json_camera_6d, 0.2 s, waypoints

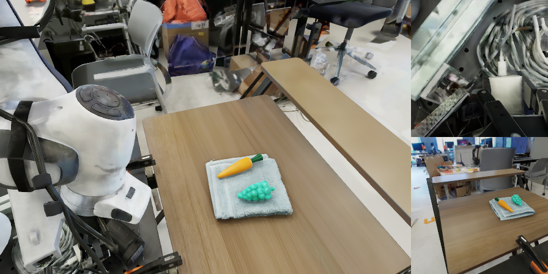R -236 219 512, -34 76 55, -57 -63 53, 41. Camera 531, 0 -73 -69
{"arm": {"position": [-0.236, 0.219, 0.512], "rotation": [-0.749, 0.132, -0.649, -0.567, -0.633, 0.527], "gripper": 0.041}}

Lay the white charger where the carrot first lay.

{"arm": {"position": [-0.236, 0.215, 0.506], "rotation": [-0.703, 0.017, -0.711, -0.557, -0.635, 0.535], "gripper": 0.000}}
